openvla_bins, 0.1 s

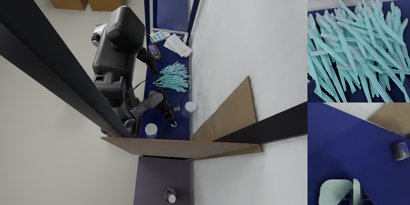R 163 167 1166, 58 70 41, -3 52 -85, 10. L 67 -287 1277, 79 40 46, -24 89 -38, 103. Camera 1176, 0 -39 -92

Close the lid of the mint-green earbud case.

128 128 128 128 128 128 60 128 128 128 128 128 128 255
